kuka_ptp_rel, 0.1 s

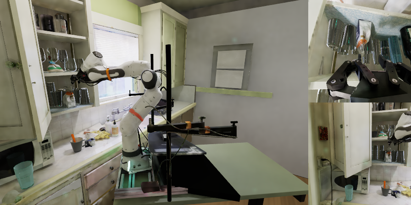R joints -1 -44 -26 -133 -35 144 22, 441 -298 586, 67 -43 -60, 54 84 -1, 54. Camera -94 1001 715, -7 -97 -23, -100 8 0

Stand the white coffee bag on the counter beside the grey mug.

PTP_REL {A1 -1.50, A2 1.97, A3 0.55, A4 -0.09, A5 -1.17, A6 2.43, A7 2.44}
GRIP(65.8)
